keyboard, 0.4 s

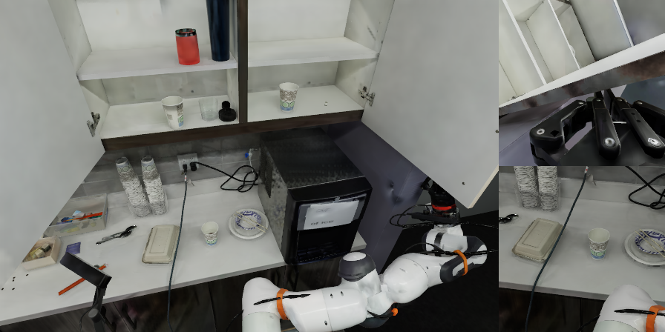R 678 610 789, -31 -86 39, 59 -50 -63, 10. Camera 1235, 0 60 80, 100 0 0

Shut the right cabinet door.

> a51 r2 s10 q6 l6
